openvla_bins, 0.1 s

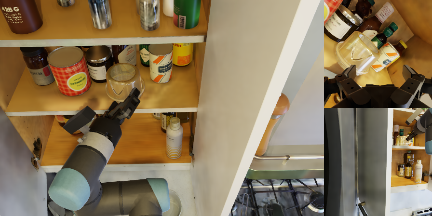R -95 -25 745, 30 -66 68, 67 -37 -65, 85. Camera 1478, -2 -66 -75

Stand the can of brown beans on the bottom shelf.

135 118 131 133 114 148 255
